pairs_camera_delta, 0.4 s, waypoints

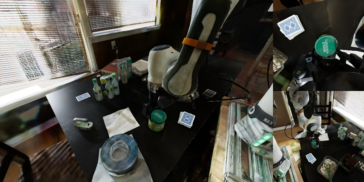R 102 124 607, 5 81 58, -83 36 -43, 87. Camera 523, -3 -81 -59

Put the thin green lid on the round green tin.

position x=+1 y=+2 z=-1 rotation rx=+0.4 ry=-1.0 rz=+0.3 grip=-40
